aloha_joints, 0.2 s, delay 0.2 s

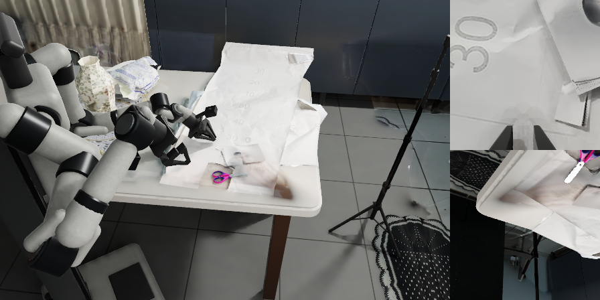R joints 47 77 109 -140 20 -68 -91, 280 -258 319, 56 -1 -83, 2 100 1, 89. L joints 4 7 -18 -113 -18 56 -30, 535 38 31, 59 -42 -69, -58 -81 -1, 11. Camera 23 -939 985, 37 64 -68, 87 -50 0
[0.068, 0.128, -0.308, -1.978, -0.315, 0.983, -0.532, 0.12, 0.828, 1.350, 1.899, -2.451, 0.357, -1.179, -1.594, 0.99]

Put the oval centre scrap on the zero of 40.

[0.027, 0.015, -0.233, -1.860, -0.320, 0.911, -0.458, 0.00, 0.828, 1.350, 1.899, -2.451, 0.357, -1.179, -1.594, 0.99]
